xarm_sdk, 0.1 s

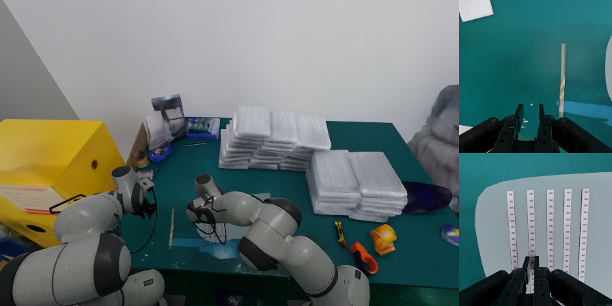R 460 144 22, 0 -1 -100, 13 -99 1, 10. L 375 432 174, 0 0 -100, 14 -99 0, 26. Camera -120 -9 1153, 69 4 -72, 4 -100 -1
right.set_servo_cartesian([459.5, 143.5, 21.8, 179.7, -0.1, 7.7])
right.set_gripper_position(95)
left.set_servo_cartesian([374.8, 432.3, 173.6, 180.0, -0.2, 7.9])
left.set_gripper_position(251)

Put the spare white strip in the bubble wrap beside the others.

right.set_servo_cartesian([460.5, 143.9, 17.7, 179.9, -0.2, 7.8])
right.set_gripper_position(4)
left.set_servo_cartesian([374.9, 432.3, 173.5, 180.0, -0.1, 7.9])
